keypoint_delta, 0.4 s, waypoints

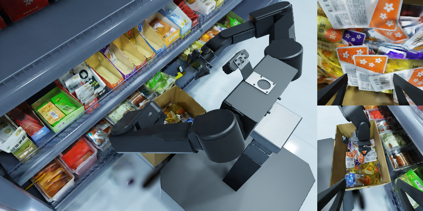R 162 914 816, -65 64 -42, -55 0 84, 83. L -6 1163 653, 19 98 5, -67 16 -72, 73. Camera 1455, 0 83 56, 100 0 0

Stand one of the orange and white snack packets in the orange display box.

R500500500503500497498500504 L499512502505500504501500495
